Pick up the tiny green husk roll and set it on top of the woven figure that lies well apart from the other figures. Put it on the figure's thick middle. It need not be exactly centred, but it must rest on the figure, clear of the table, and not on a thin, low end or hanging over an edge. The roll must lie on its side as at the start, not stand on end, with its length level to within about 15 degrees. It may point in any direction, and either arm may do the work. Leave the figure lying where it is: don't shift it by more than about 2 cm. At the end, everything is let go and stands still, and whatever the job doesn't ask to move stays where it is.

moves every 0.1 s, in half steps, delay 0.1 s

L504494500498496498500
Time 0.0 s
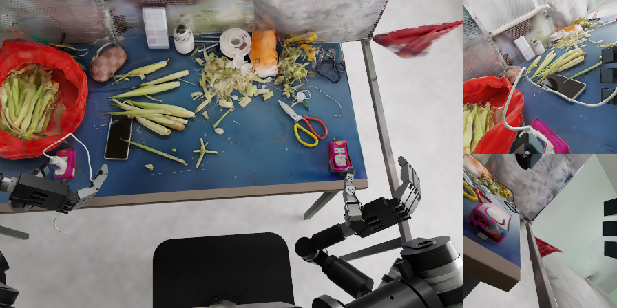C570 R599764332491534594400497492114e601764245 L372765336492537592600500509114e345748268

L510492499496492496500
L524484502493484489500e499504490
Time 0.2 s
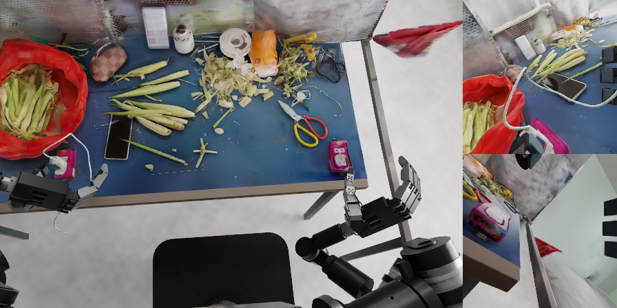C570 R599764332491534594400497492114e601764245 L373764335490539591599499512114e345748268

L536478504489476483500e499506488
L551478512487470479484
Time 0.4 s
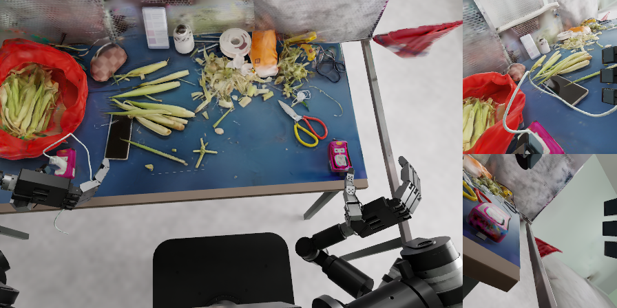C570 R599764332491534594400497492114e601764245 L376761336483543588597494522114e346749267

L563482514486466477484
L571490521484462475489
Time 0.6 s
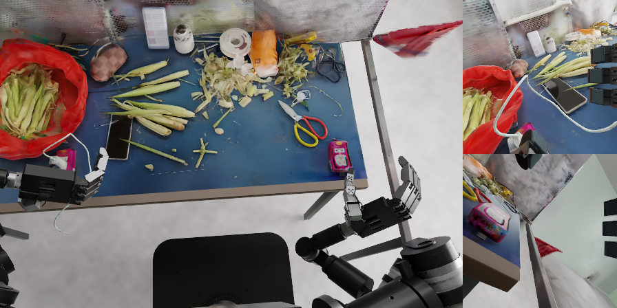C570 R599764332491534594400497492114e601764245 L382759338476551583593487535099e351751267

L573500523482460473484
L573506523484460473487
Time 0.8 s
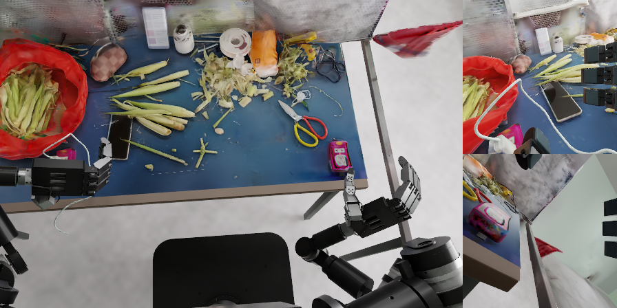C570 R599764332491534594400497492114e601764245 L388759340471557577587483546083e357754266

L573514521482460473484
L570518525480458473488
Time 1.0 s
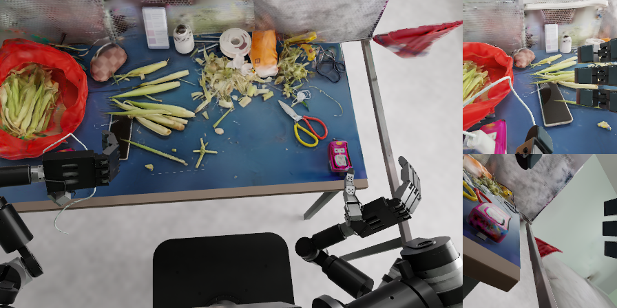C570 R599764332491534594400497492114e601764245 L395759342466565568577478560068e366757264

L570520525480458473484
L568522525482458475487
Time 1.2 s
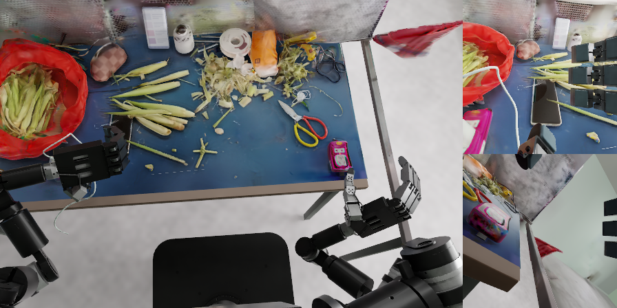C570 R599764332491534594400497492114e601764245 L403761345463573557564475572053e375760262

L569526523482458475485
L569530523480458473490
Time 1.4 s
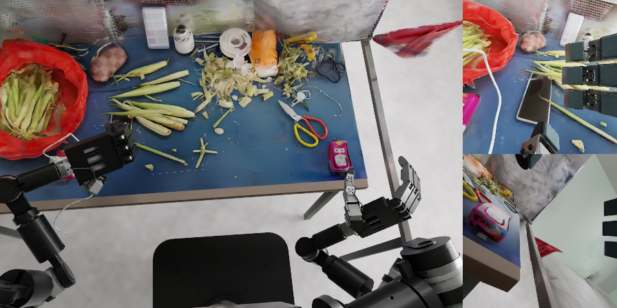C570 R599764332491534594400497492114e601764245 L412764349463582543546475586039e389761257

L569530523480458473486
L569530521480458473500
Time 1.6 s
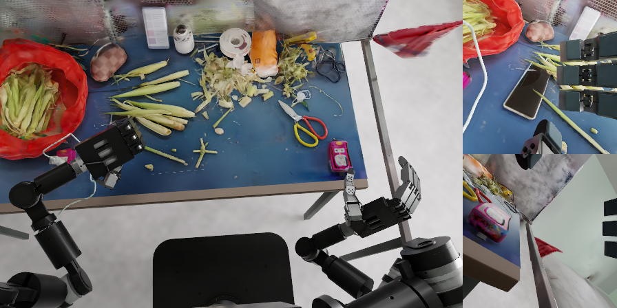C570 R599764332491534594400497492114e601764245 L417767351465587534533477591025e398761254

L567530521482458473500
L565534522480458473500
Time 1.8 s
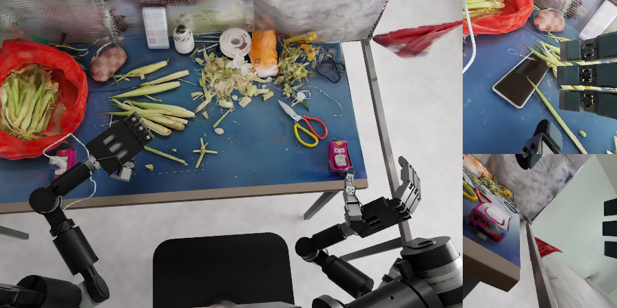C570 R599764332491534594400497492114e601764245 L424770353469592523517481597025e411758249

L563534522480460473500e575466457
L561532520482460475500e557470456
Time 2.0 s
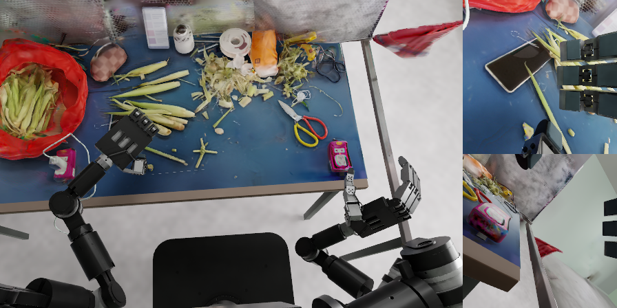C570 R599764332491534594400497492114e601764245 L431773356477596512500488599025e421754245

L559532518484462477500
L551530516484466477500
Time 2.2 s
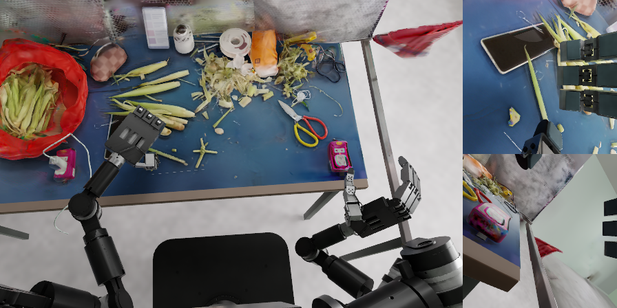C570 R599764332491534594400497492114e601764245 L438778359486599501481497598025e430749240

L549526513483468479500
L541520511487474483500e501498480
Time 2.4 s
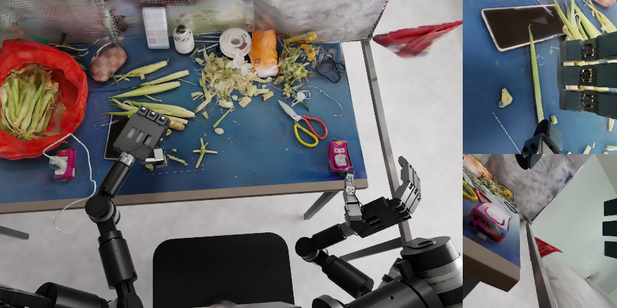C570 R599764332491534594400497492114e601764245 L444781361495600494470505595025e434747238

L529516510491480487500e493504485
L518514505495486492500
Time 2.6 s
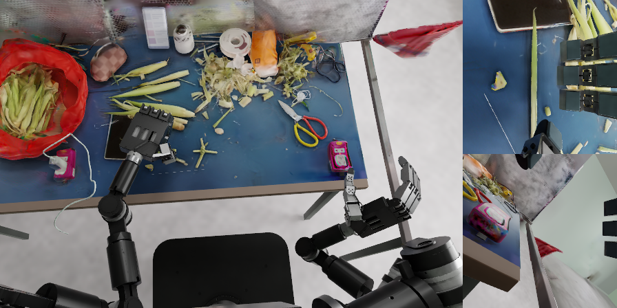C570 R599764332491534594400497492114e601764245 L447783362501599490463510592025e434746237

L512508503496492496500
L506504498
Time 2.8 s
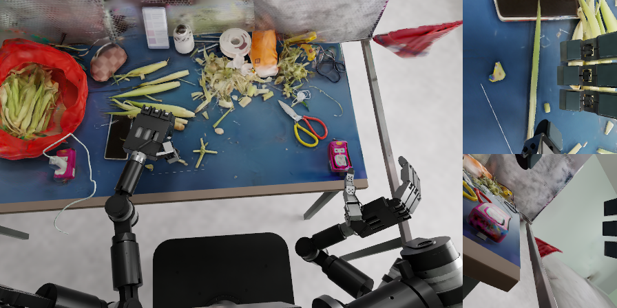C570 R599764332491534594400497492114e601764245 L448784362503599489461512591025e434746237

Le488508495
Le486510495
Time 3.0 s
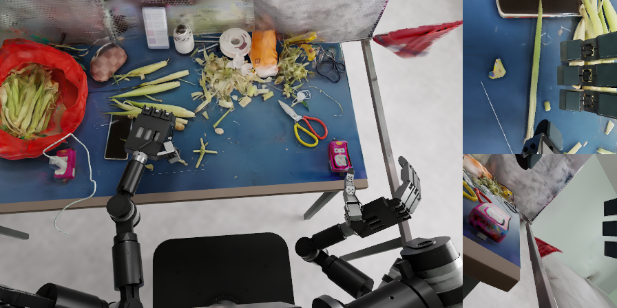C570 R599764332491534594400497492114e601764245 L449784362504599488460513591025e434746237

hold
hold
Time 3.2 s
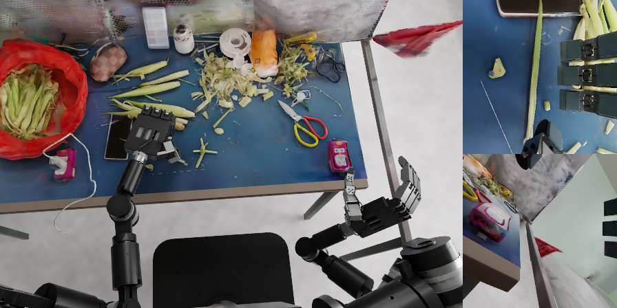C570 R599764332491534594400497492114e601764245 L449784362504599488460513591025e433747237

hold
hold
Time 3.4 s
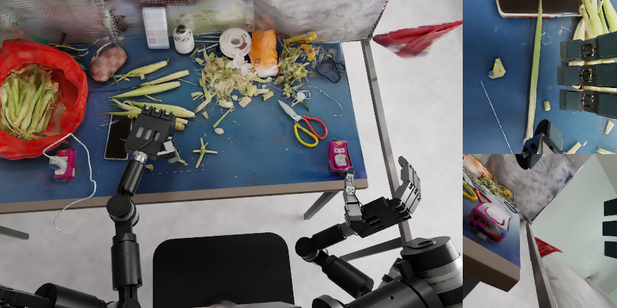C570 R599764332491534594400497492114e601764245 L449784362503599488460513591025e433747237

hold
L505502508
L511506517
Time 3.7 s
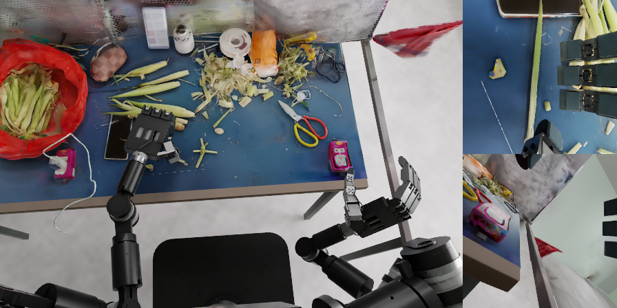C570 R599764332491534594400497492114e601764245 L449784362503599488460513591025e433747237

L511520517e455530511
L507530515e435542510
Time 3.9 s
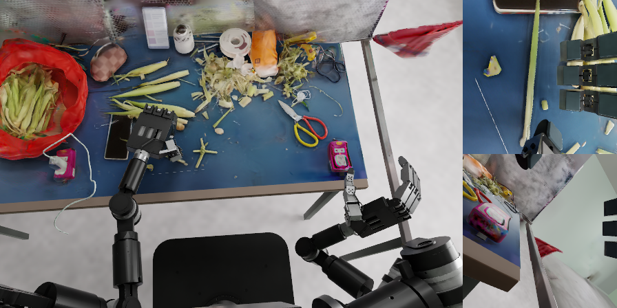C570 R599764332491534594400497492114e601764245 L451785364504599488460513591025e431748238

L499530508
L500522504
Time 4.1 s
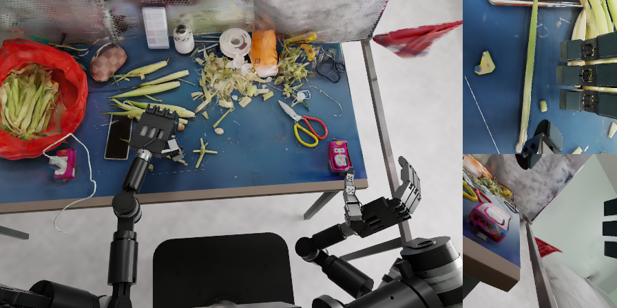C570 R599764332491534594400497492114e601764245 L451790365503599487460513591025e424753239

L498512502
Le486508499
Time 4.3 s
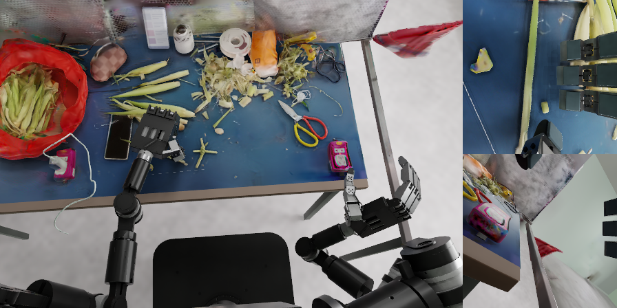C570 R599764332491534594400497492114e601764245 L451791365503599487460513591025e421754239

hold
hold
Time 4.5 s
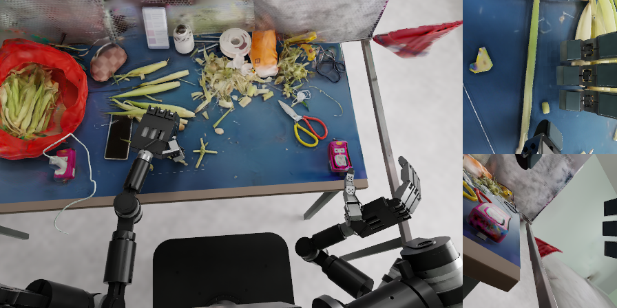C570 R599764332491534594400497492114e601764245 L451791365503599487460513591025e420754240

hold
hold
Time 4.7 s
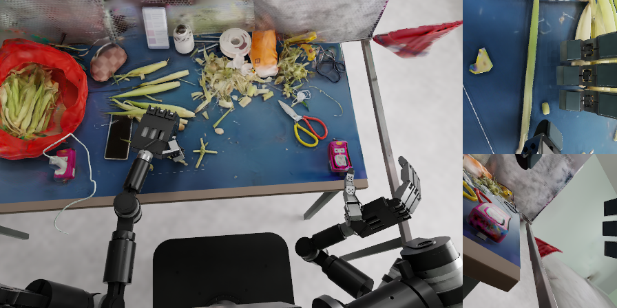C570 R599764332491534594400497492114e601764245 L451791365503599487460513591025e420755240

L498508500
L494514498
L494520498
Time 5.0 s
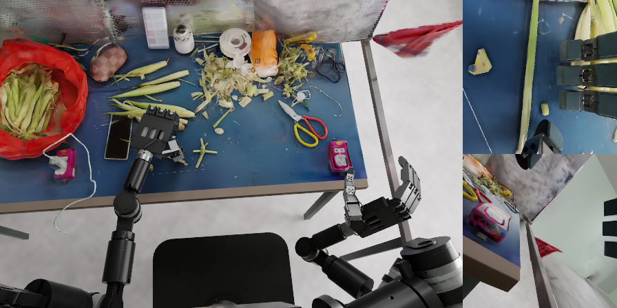C570 R599764332491534594400497492114e601764245 L450792365503599488460512591025e417756240

L498524500
L498520500500498500492
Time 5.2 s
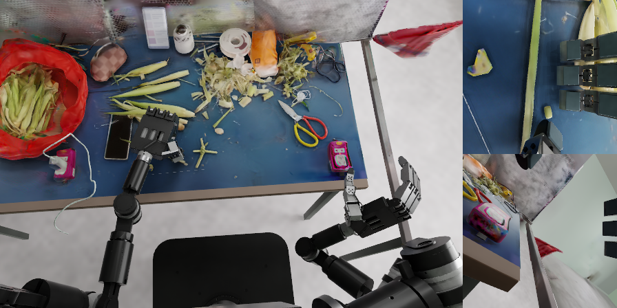C570 R599764332491534594400497492114e601764245 L450794366503599489460511591025e413757240

L500514498500500500492
L498512500
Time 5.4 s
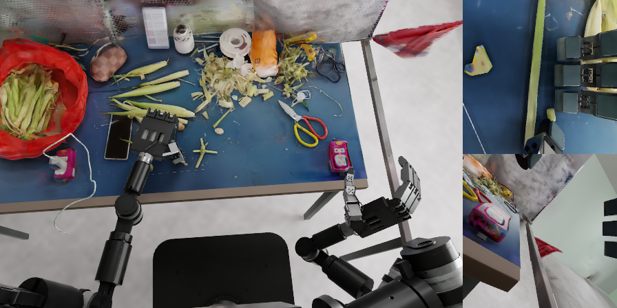C570 R599764332491534594400497492114e601764245 L450796365503599488459512591017e409759241

L500510500
L498506500
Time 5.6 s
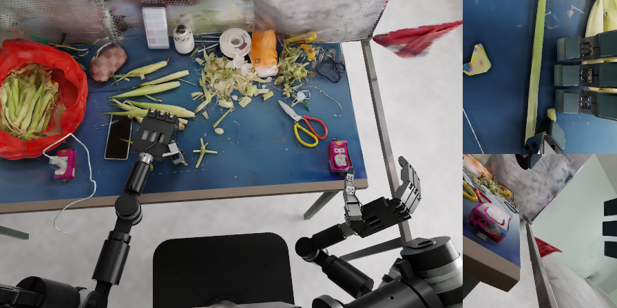C570 R599764332491534594400497492114e601764245 L450796366504599488460512591016e407759242

L498504500
L500504500500500500492
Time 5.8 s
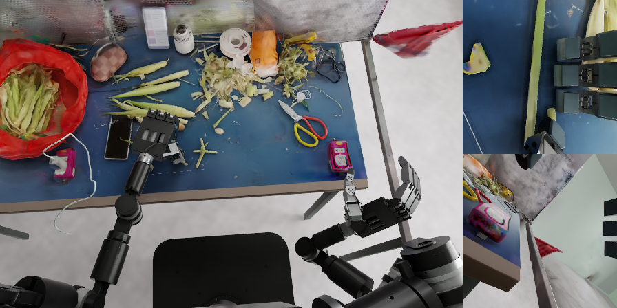C570 R599764332491534594400497492114e601764245 L450796366504599489460512591016e405760242

L500504500500500500492
L496504500
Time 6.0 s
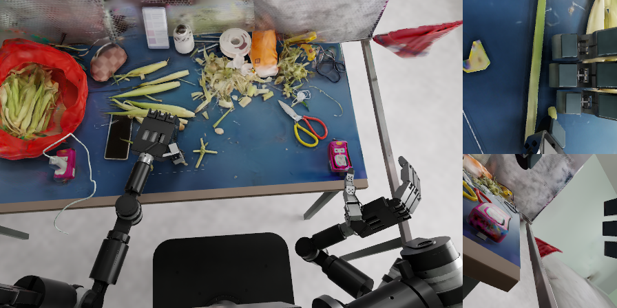C570 R599764332491534594400497492114e601764245 L451797365504599488460512591007e405760242

hold
hold
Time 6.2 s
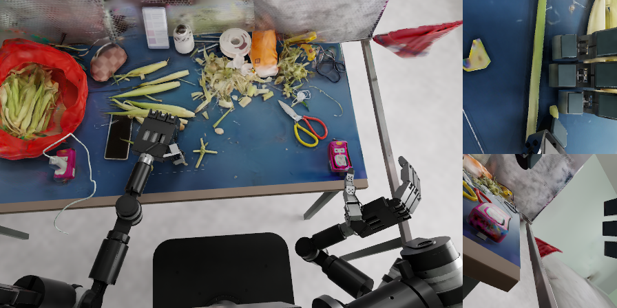C570 R599764332491534594400497492114e601764245 L451797365504599488460513591006e404760242

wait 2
L500494500
L500490500
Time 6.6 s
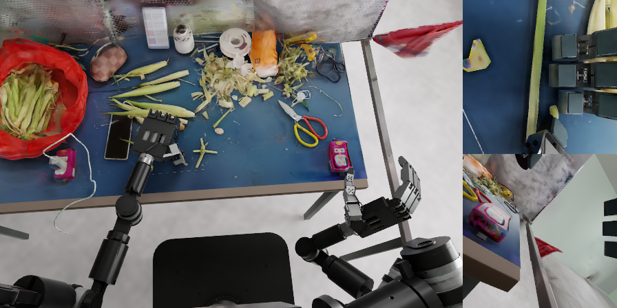C570 R599764332491534594400497492114e601764245 L450797365503599488460512591006e406760242

L502480500
L502472498
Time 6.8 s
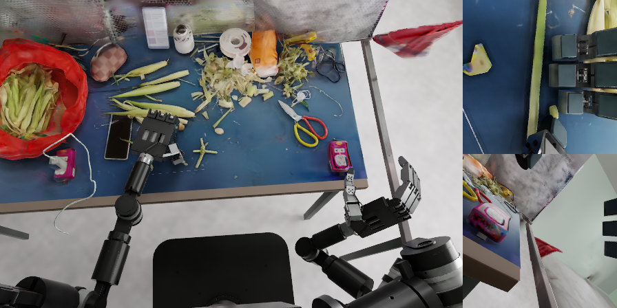C570 R599764332491534594400497492114e601764245 L450796365503599488460512591006e409759241

L504470498
L504472498
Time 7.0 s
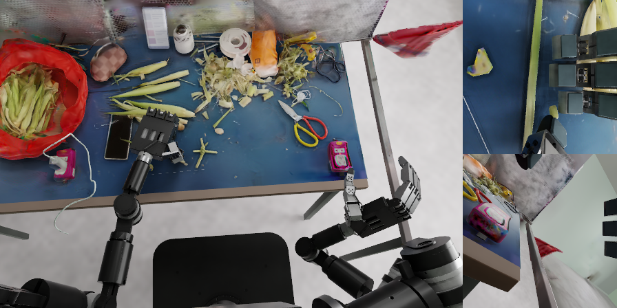C570 R599764332491534594400497492114e601764245 L450792365503599488460512591006e417756239

L504484500
L502496500
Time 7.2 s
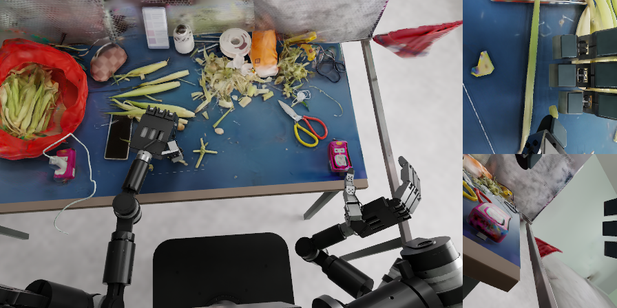C570 R599764332491534594400497492114e601764245 L450790365503599488460512591006e420754239

hold
hold
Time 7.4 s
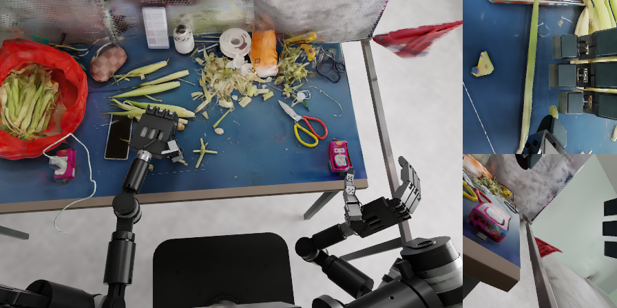C570 R599764332491534594400497492114e601764245 L450790365503599488460512591006e422754239

hold
L522482500500504498500
L544466501500508500500
L570468501500512500500
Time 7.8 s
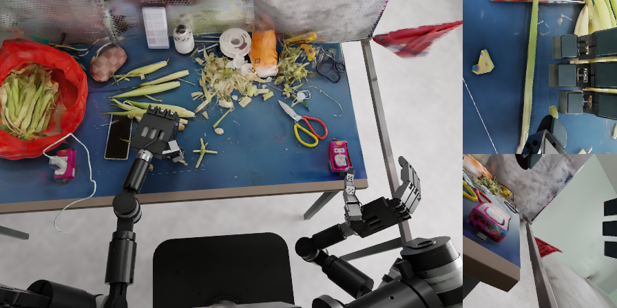C570 R599764332491534594400497492114e601764245 L454787365502599488463512592006e425752240

L588474500500514498500e519486517
L588496500500514500500e488504523
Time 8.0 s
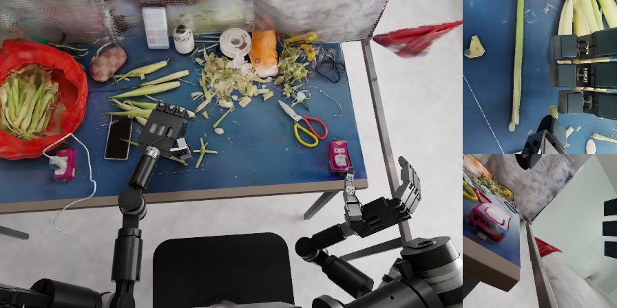C570 R599764332491534594400497492114e601764245 L464784365503599487468513594006e427750242

L586518502500514502500
L556526502500510500500
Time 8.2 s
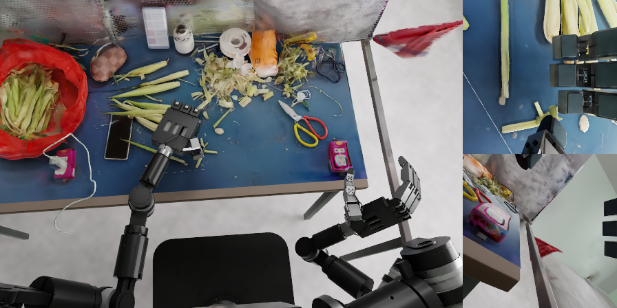C570 R599764332491534594400497492114e601764245 L473787365501599487472513595006e425751244

L526534500500508500500
L510520501
